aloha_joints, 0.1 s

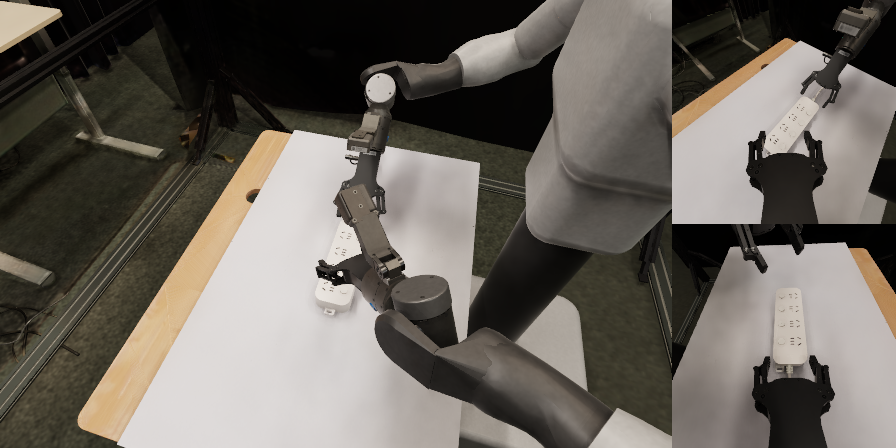R joints 23 32 -46 -86 5 15 58, 351 -6 65, -2 77 -64, 100 2 -1, 72. L joints 26 61 9 -124 -37 23 -16, 336 157 145, 51 -60 -61, -76 -65 0, 71. Camera 244 521 693, 18 -61 -77, -96 -28 0
[0.457, 1.072, 0.156, -2.170, -0.651, 0.408, -0.286, 0.98, 0.397, 0.557, -0.805, -1.502, 0.082, 0.255, 1.010, 0.99]

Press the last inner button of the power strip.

[0.565, 1.141, -0.005, -2.220, -0.731, 0.416, -0.304, 1.00, 0.408, 0.637, -0.753, -1.630, 0.128, 0.331, 1.057, 1.00]
